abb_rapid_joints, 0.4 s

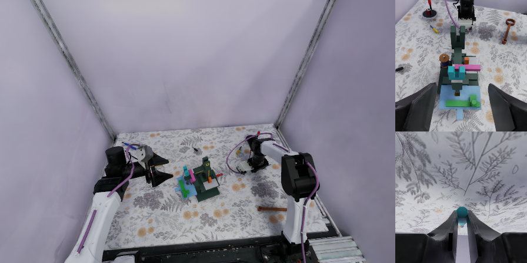R joints 3 119 86 -55 10 -103, 408 -342 28, 5 -17 -98, 96 28 1, 12. L joints 0 69 59 -16 72 24, 288 149 288, 27 -95 -14, -96 -28 1, 66. Camera -95 53 879, 70 -5 -72, -9 -100 -2
T_ROB_R: MoveAbsJ [3.3,119.0,86.1,-54.9,9.8,-102.5], vmax, fine, tool0;
T_ROB_R: g_MoveTo 12.4;
T_ROB_L: MoveAbsJ [-0.5,68.9,59.2,-16.2,72.5,23.9], vmax, fine, tool0;
T_ROB_L: g_MoveTo 66.5;

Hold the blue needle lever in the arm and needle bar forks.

T_ROB_R: MoveAbsJ [3.3,119.5,85.3,-53.7,9.6,-102.4], vmax, fine, tool0;
T_ROB_R: g_MoveTo 0.0;
T_ROB_L: g_MoveTo 67.3;
